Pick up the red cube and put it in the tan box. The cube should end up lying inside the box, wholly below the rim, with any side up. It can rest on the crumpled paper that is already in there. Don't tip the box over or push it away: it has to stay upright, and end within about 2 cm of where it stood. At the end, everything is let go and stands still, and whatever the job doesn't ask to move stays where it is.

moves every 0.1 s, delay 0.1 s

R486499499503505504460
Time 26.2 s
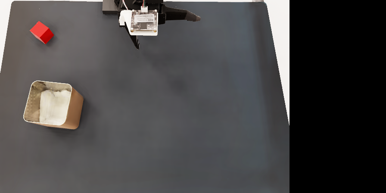C576 R504600299503591460400506506110

R473498498505511508460
R468497498505513508460
R468497499506512507465
R468498501507511505477
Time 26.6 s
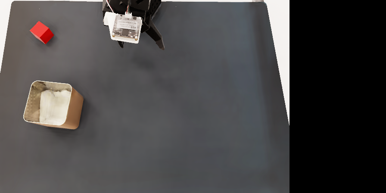C576 R493600299489594469402495519061

R468498502507510504489
R468497503506510503500
R468497504506510501500
R468497505506510500500
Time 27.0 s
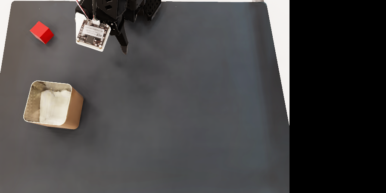C576 R479599301483597483406489533050

R468497505505509500500
R469498507504509499500
R469498508504509498500
R469497509503508498500
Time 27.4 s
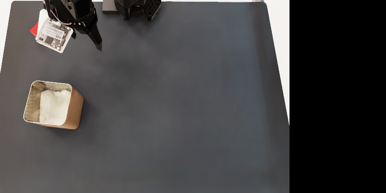C576 R468598303484598491410489542050

R469497511503508498500
R482498507501505499500
R485499507501504498500
R482499509502505497500
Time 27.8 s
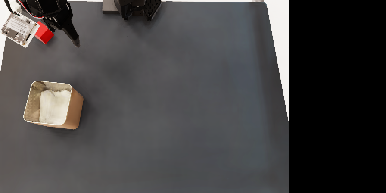C576 R458598307487599496414491550050

R482498509501506498500
R490498505500503499500
R492498505500502499500
R491499506501503499500
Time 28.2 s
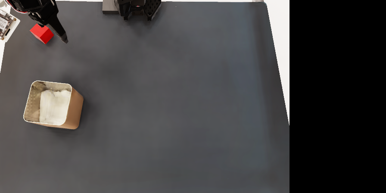C576 R454598308489599497416492554050

R491499506
R492499505500502499500
R492499504500503499500
R492498505
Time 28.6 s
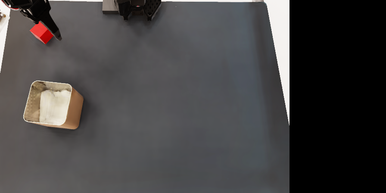C576 R450597310490599498418493557050

R493498505500502499500
R495499504
R496499503
R498499502
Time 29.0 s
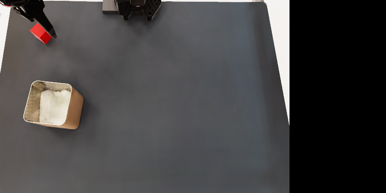C576 R448597311491600499419494558050

hold
hold
hold
hold
hold
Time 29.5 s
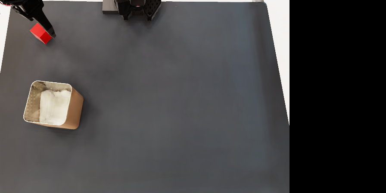C576 R448597311491600499419493558050

hold
R497507502500501500500
R494513504500503500500
R493514504
R495507501
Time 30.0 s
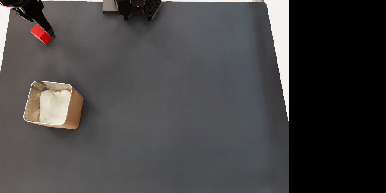C576 R447601313492600499420494560050

R499506499
R500508498
R500508498500499500500
R501508498
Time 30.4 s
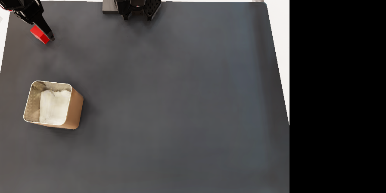C576 R446604313491600499420494560050

R501508498
R501507498
R501506498500499500500
R500503498500499501460
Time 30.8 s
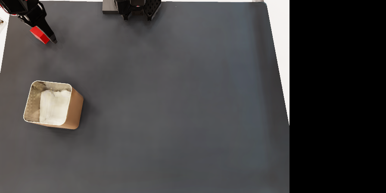C576 R446606313491600499420494560044

R500502498500499501460
R500501498500499501462
R500500498500499500472
R500500499500500500472
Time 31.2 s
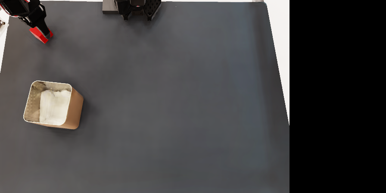C576 R446607312492600499420494560028

R500500499500500500472
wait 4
R501490498500501501490
R501479498499502501490
R502474490499503503490
R502473483497504505490
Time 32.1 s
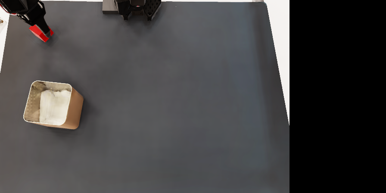C576 R447601310492600499420494560028

R505476479497502504490
R505478478496502504490
R506478477496502504490
R506477478495503504490
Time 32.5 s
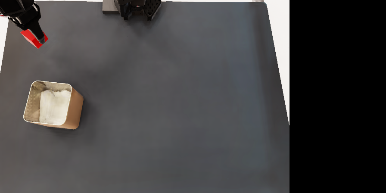C576 R450592301487599495422493562028

R506478477495503503490
R506479476495502503490
R506484475494502503490
R507489474494503502490
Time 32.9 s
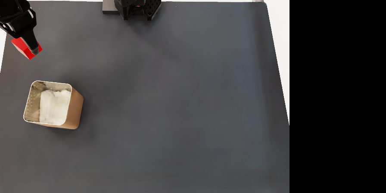C576 R453583289481597486424494565028

R509494472494503501490
R509498471493502501490
R507501473493502501490
R505500477494502501490
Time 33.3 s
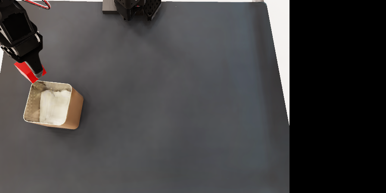C576 R457583278480596480425498566028

R504500482495502501490
R501499490497502501490
R501499492497502500490
R502500491497502500490
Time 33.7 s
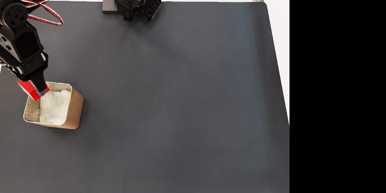C576 R459583272480595475426501567028

R502500491497501500490
R501499492497502500490
R500499493497502500490
R500499493497502500490
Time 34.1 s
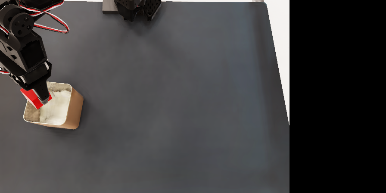C576 R460584269480594473426503567028

R501499492497501500490
R500499494
R499499497
R499498499
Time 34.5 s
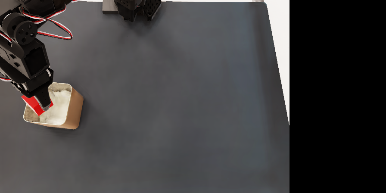C576 R460584267480594472426504567028

hold
hold
R499498500
hold
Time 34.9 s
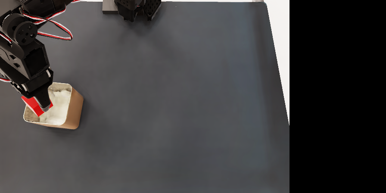C576 R460584267480594472426504567028

R499511499502501498490
R500523499506500496490
R500518500505500496490
R501515499504500497490
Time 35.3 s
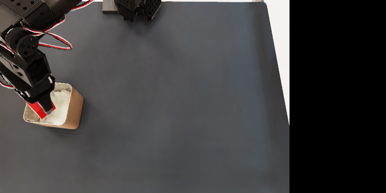C576 R460590267483596476427504568028

R502517499504499497490
R502517500504499497490
R501509500503500498490
R501508500
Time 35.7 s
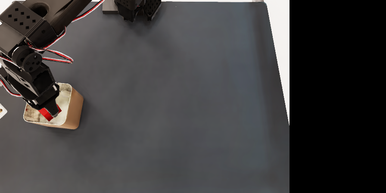C576 R460595266486597480426503568028

R502509499502500499490
R502509499502499498490
R502509500502499498490
R501507500502500499490
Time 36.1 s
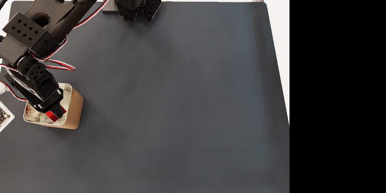C576 R461598266488598483426503567028

R501507499
R501508499501499499490
R501505500
R500502501
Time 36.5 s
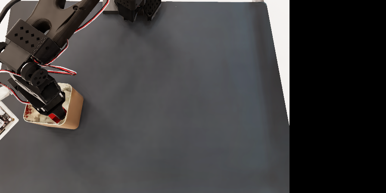C576 R461600266489598484426503567028

hold
hold
R500500500500500500514
R500500500500500500506
R500499500
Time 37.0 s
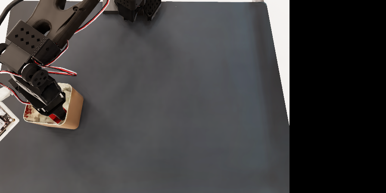C576 R461600266489598484426503567035

R501498500
R497486502498502502500
R494476505496503503500
R494469504493503505500
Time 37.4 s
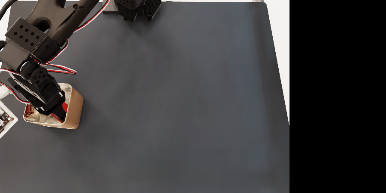C576 R461594266486597480426503567034

R494467504492503506500
R495467503491502507500
R496468503490502507500
R498481503495502504500
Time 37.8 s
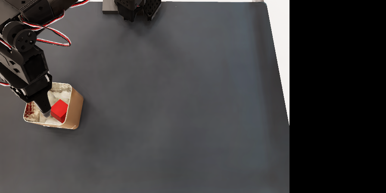C576 R459582266476591467427506568034

R499495503
R499500502
R499501502
R499501502
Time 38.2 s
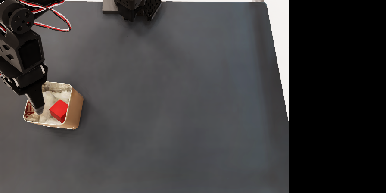C576 R459580267475591466427506569034

R499501502
hold
hold
hold
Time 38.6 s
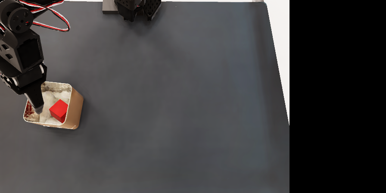C576 R459580267475591467428506569034

hold
hold
hold
hold
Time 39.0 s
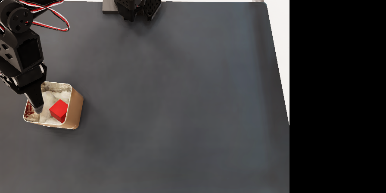C576 R459580267475591467428506569034

hold
hold
hold
hold
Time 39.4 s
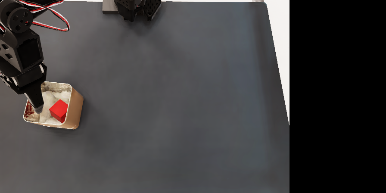C576 R459580267475591467428506569034

hold
hold
hold
hold
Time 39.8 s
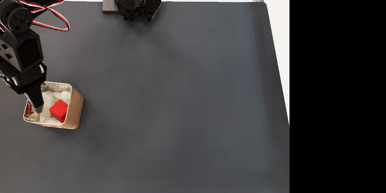C576 R459580267475591467428506569034

done
